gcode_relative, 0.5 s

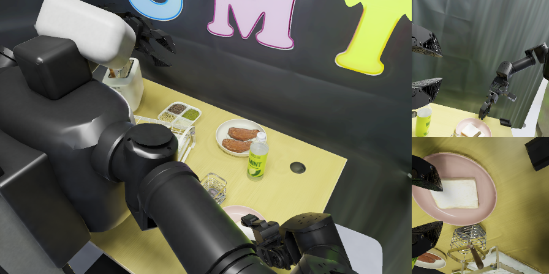R 211 -335 107, 33 57 -75, 38 65 66, 51. L 370 26 477, -14 -96 -24, -24 26 -94, 36. Camera -232 -490 924, 60 40 -69, 55 -84 0

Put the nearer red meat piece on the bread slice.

T1 G91 G1 X-1.0 Y-2.2 Z17.4 A0.0 B0.2 C0.0 S51.8
T2 G91 G1 X0.0 Y0.0 Z0.0 A0.0 B0.0 C0.0 S36.0
